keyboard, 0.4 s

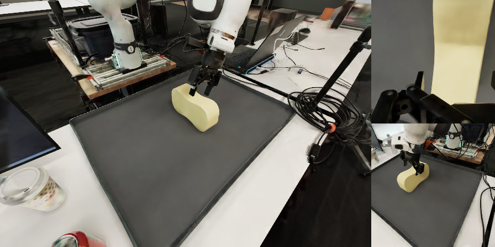R 55 344 486, -31 91 -26, 69 41 60, 89. Camera 473, 1 72 70, 100 -1 0

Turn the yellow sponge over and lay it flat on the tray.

> a13 r1 s11 i10 l12 x1
